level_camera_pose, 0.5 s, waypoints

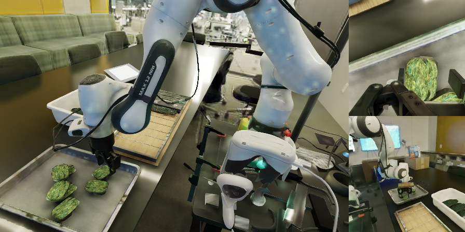R -181 545 519, 4 100 4, 80 -1 -60, 65. Camera 586, 6 50 86, 99 -12 0
R455636380504600504580499440065

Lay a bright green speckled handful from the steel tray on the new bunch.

R452642379502600502580500441064
